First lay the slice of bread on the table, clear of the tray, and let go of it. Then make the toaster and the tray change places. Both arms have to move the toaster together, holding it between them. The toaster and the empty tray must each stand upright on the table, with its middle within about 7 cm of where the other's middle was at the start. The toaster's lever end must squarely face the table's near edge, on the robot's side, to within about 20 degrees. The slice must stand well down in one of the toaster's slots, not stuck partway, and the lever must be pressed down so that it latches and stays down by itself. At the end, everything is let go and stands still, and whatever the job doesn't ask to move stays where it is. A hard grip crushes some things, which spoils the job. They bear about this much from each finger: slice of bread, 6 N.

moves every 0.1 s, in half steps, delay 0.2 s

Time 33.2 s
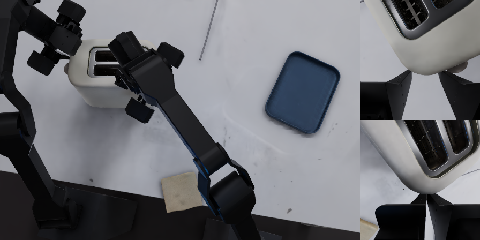C575 R489689327505593535549467580000 L432690351528596508450522416044

R481490498503496506500 L520496496499504494500
R482492500503498506500 L519496494
R481492498501496506500 L520496496
R482492500501496506500 L520496496
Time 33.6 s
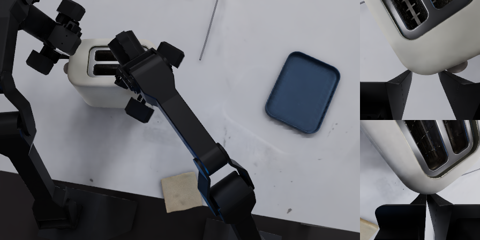C575 R489689327505593535549467581000 L432689351528596508450522416044

R482492500503496506500 L520494496
R481492498503498506500 L520494496
R481494498501496506500 L520494496
R481490498503496506500 L520496496
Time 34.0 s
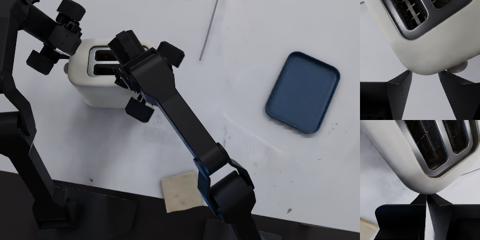C575 R489689327505594535549467580000 L432689351528596508450522416044

R482490500503496506500 L520496496
R479492498501496506500 L520496496
R482492500503496506500 L520496496
R482490500503496506500 L518494497
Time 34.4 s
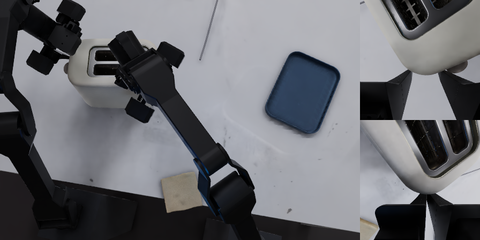C575 R490689327505593535549467580000 L432689351528596508450522416044

R481492498501496506500 L518496497
R481490498501498506500 L520496496
R481494498503498506500 L519496494
R481492498503496506500 L520494496
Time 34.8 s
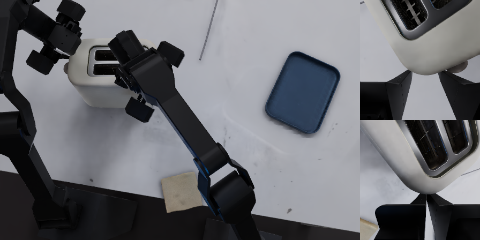C575 R489688327505593535549467581000 L432689351528596508450522416044

R481492498503496506500 L518496497
R482490500503496506500 L520494496
R481492498501496506500 L520494496
R479492498501496506500 L520496496
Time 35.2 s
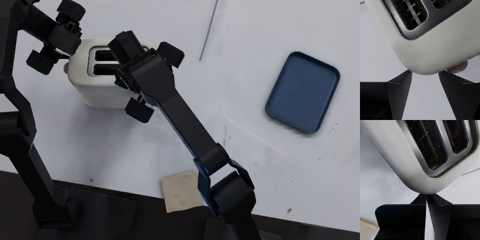C575 R489689327505593535549467580000 L432689351528596508450522416044

R482492500503496506500 L520496496
R482492500503496506500 L517496495
R481492498501496506500 L518496497
R481492498501496506500 L518496497
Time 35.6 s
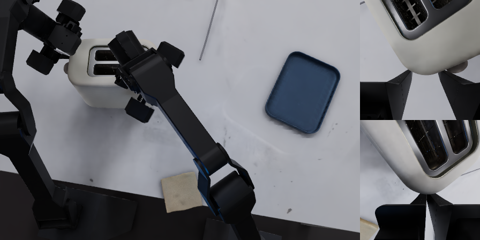C575 R489689327505593535549467580000 L432689351528596508450522416044

R482492500503498506500 L518496497
R482492500503498506500 L519494494
R481492498503496506500 L519494494
R481492498503496506500 L518496497
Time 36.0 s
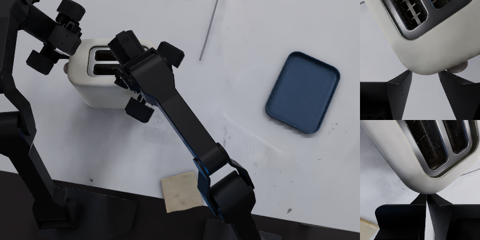C575 R489689327505594535549467580000 L432689351528596508450522416044

R481490498503496506500 L518496497
R479490498501496506500 L518496497
R482490500501496506500 L520494496
R482490500503496506500 L519496494
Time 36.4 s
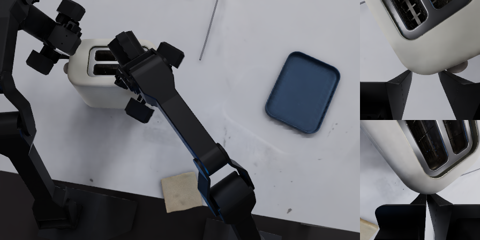C575 R489689327505593535549467580000 L432689351528596508450522416044

R482492500503496506500 L520496496
R481492498503496507500 L518496497
R481490498503496507500 L520496496
R482492500503498506500 L520496496
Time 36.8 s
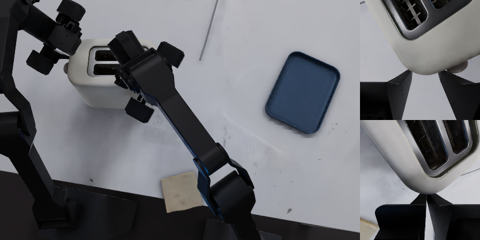C575 R489689327505594535549467581000 L432689351528596508450522416044

R481490498501496506500 L519496494
R481490498501496506500 L520496496
R482490500503496506500 L520496496
R482490500503496506500 L518494497
